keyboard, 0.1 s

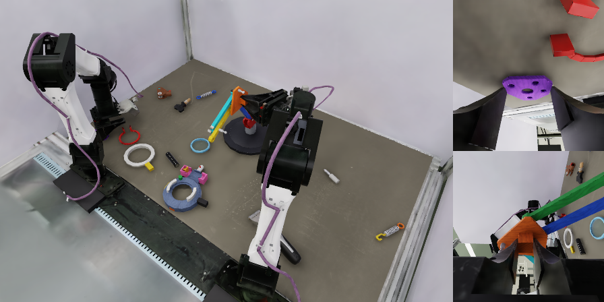R 58 548 720, -63 0 78, 1 100 1, 21. L -469 760 814, -7 100 -5, 47 -1 -88, 68. Camera 776, 0 73 68, 100 1 0

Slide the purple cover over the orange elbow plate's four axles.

R> x21 L> d3 r13 s1 e1 l1 x41
